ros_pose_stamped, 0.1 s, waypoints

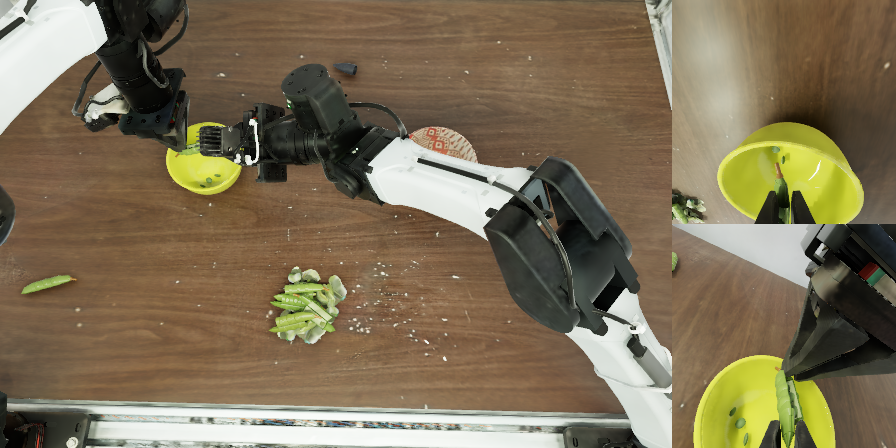R 386 158 89, 12 93 -34, 90 4 43, 6. L 397 219 83, -16 -12 -98, 99 -3 -16, 6. Camera 31 -19 726, 36 2 -93, 3 -100 -1
right_pose: {position: {x: 0.3856, y: 0.1579, z: 0.0895}, orientation: {x: -0.469, y: -0.672, z: -0.508, w: 0.265}}
right_gripper: {position: 0.0065}
left_pose: {position: {x: 0.3973, y: 0.2193, z: 0.0826}, orientation: {x: -0.712, y: -0.695, z: 0.100, w: 0.012}}
left_gripper: {position: 0.0062}

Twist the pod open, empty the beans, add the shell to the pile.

right_pose: {position: {x: 0.3830, y: 0.1572, z: 0.0981}, orientation: {x: -0.464, y: -0.672, z: -0.509, w: 0.270}}
right_gripper: {position: 0.0043}
left_pose: {position: {x: 0.3983, y: 0.2213, z: 0.0827}, orientation: {x: -0.714, y: -0.694, z: 0.096, w: 0.012}}
left_gripper: {position: 0.0058}
